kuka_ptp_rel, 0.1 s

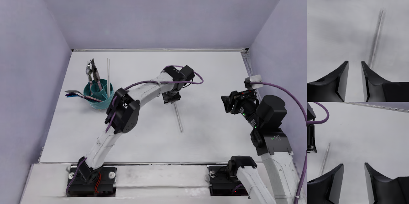R joints -1 33 36 -17 -16 -4, 265 -264 243, 93 26 -27, 27 -96 -1, 36. L joints -48 138 126 -69 -19 -63, 345 -42 63, 33 11 -94, 27 -96 -2, 25. Camera -110 43 857, 50 -1 -87, -1 -100 0

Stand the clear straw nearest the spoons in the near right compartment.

R: GRIP(36.0)
L: PTP_REL {A1 -0.06, A2 1.92, A3 3.43, A4 -1.80, A5 0.79, A6 0.36}
L: GRIP(24.5)
